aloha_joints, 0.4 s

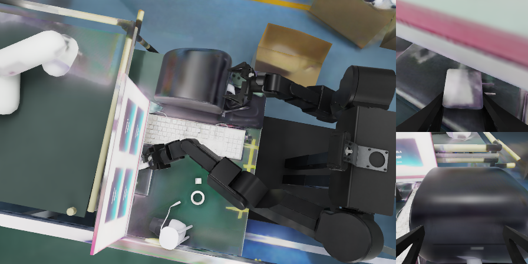R joints 9 5 -4 -130 -7 -1 53, 373 -233 203, 92 0 -38, -1 -100 -2, 99. L joints 43 10 -35 34 36 54 -12, 636 105 22, 72 38 -58, 46 -89 0, 45. Camera 424 126 1260, 2 -15 -99, -98 -19 1
[0.752, 0.179, -0.614, 0.599, 0.635, 0.935, -0.211, 0.45, 0.163, 0.091, -0.072, -2.261, -0.128, -0.019, 0.927, 0.99]

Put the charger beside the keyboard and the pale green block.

[0.723, 0.161, -0.657, 0.712, 0.595, 1.002, -0.293, 0.00, 0.163, 0.091, -0.072, -2.261, -0.128, -0.019, 0.927, 0.99]
